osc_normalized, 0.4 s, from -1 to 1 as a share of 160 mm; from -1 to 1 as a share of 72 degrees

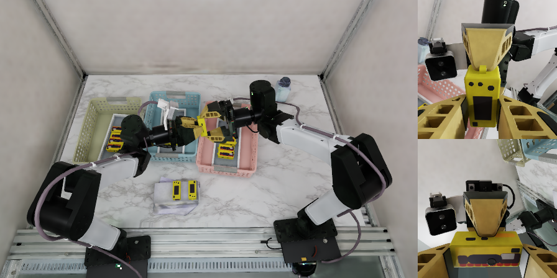R 284 1 250, -8 99 -11, -44 -14 -89, 60. L 283 17 248, 10 -99 8, -89 -6 46, 25. Camera -118 41 856, 50 -7 -86, -11 -99 1

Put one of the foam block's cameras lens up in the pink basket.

[0.000, 0.000, 0.000, 0.000, 0.000, 0.000, -0.10, -0.004, -0.002, 0.004, 0.002, 0.001, -0.004, 0.55]
